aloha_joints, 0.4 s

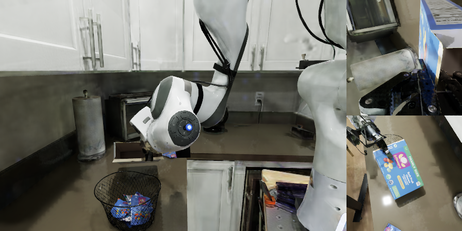R joints 35 14 -24 -144 -112 131 79, 549 -53 191, 64 -64 -42, -20 39 -90, 7. Camera 204 519 447, 36 -90 -23, -93 -37 0
[0.610, 0.251, -0.427, -2.505, -1.963, 2.284, 1.374, 0.07]

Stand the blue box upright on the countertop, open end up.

[0.548, 0.220, -0.452, -2.469, -1.761, 2.473, 1.236, 0.07]
